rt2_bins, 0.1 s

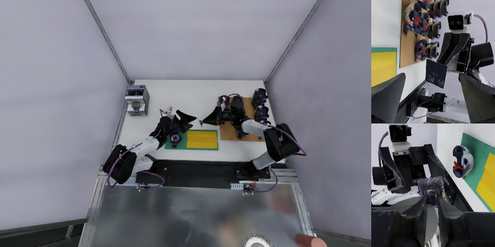R 264 -16 174, 18 96 -23, 1 -24 -97, 15. L 255 64 173, 67 -70 -23, 8 -23 97, 81. Camera -182 57 966, 47 5 -88, 4 -100 -3

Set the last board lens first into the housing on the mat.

0 129 127 129 133 135 123 255 128 124 128 123 129 126 22
